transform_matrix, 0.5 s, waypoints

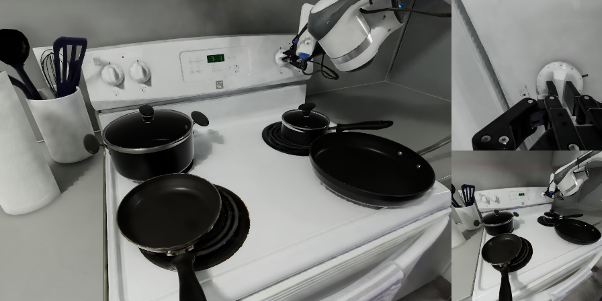R 857 -12 218, 89 7 -45, 44 -41 80, 17. Camera 195 597 404, 73 -41 -54, -49 -87 -1
matrix: 0.131 0.435 0.891 0.857 0.909 -0.411 0.067 -0.012 0.395 0.801 -0.450 0.218; gripper: 0.017

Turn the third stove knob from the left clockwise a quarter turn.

matrix: 0.129 0.430 0.894 0.859 0.910 -0.409 0.065 -0.009 0.394 0.805 -0.444 0.219; gripper: 0.056
